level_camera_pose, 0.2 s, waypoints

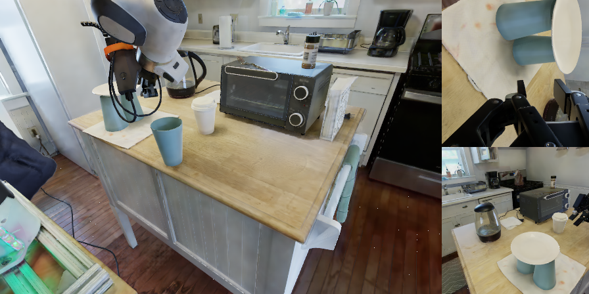R -258 218 711, -47 64 61, -28 -76 59, 37. Camera 405, -2 53 85, 100 3 0
R436554428453564561472424559037

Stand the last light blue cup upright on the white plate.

R444551406475585546480448583038
